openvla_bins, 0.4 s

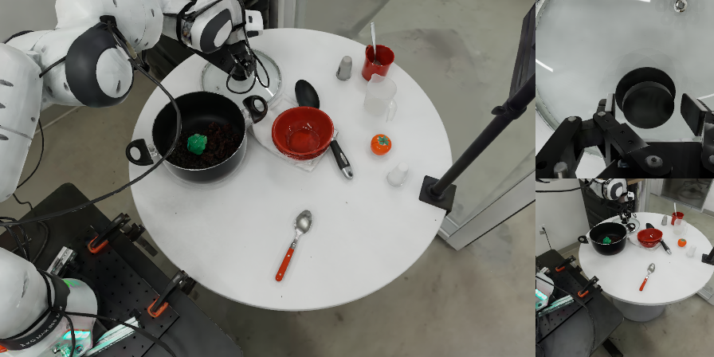R -84 -329 1179, 9 34 94, -78 -56 28, 65. Camera 956, 0 -45 -89

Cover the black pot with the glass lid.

128 128 128 127 128 128 164
